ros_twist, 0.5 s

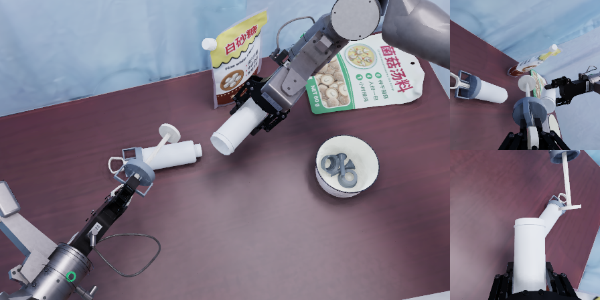R 483 -57 133, -10 63 -77, 77 54 34, 43. L 400 160 162, 71 -65 -26, -14 -50 85, 11. Camera 105 85 846, 42 -11 -90, -26 -97 0

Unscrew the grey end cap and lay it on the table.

right_twist: {linear: {x: -0.070, y: 0.070, z: -0.037}, angular: {x: -0.22, y: 0.18, z: 0.02}}
right_gripper: {position: 0.000}
left_twist: {linear: {x: 0.023, y: 0.087, z: -0.031}, angular: {x: 0.62, y: -0.37, z: 0.11}}
left_gripper: {position: 0.000}
